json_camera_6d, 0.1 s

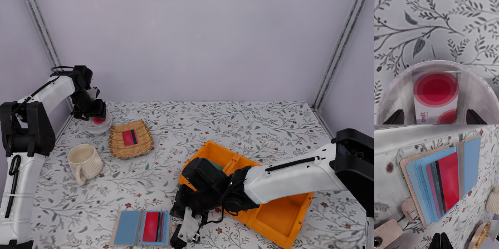R -38 247 663, -66 47 59, -72 -62 -32, 0. L -376 -27 967, 2 48 88, 100 -2 -1, 65. Camera 668, -2 -76 -65
{"right": {"position": [-0.038, 0.247, 0.663], "rotation": [-0.211, 0.634, -0.744, -0.720, -0.616, -0.320], "gripper": 0.000}, "left": {"position": [-0.376, -0.027, 0.967], "rotation": [-0.010, -0.876, 0.482, 1.000, -0.017, -0.011], "gripper": 0.065}}

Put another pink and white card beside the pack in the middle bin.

{"right": {"position": [-0.038, 0.247, 0.663], "rotation": [-0.211, 0.633, -0.745, -0.720, -0.616, -0.320], "gripper": 0.000}, "left": {"position": [-0.376, -0.028, 0.964], "rotation": [-0.010, -0.875, 0.485, 1.000, -0.017, -0.011], "gripper": 0.065}}
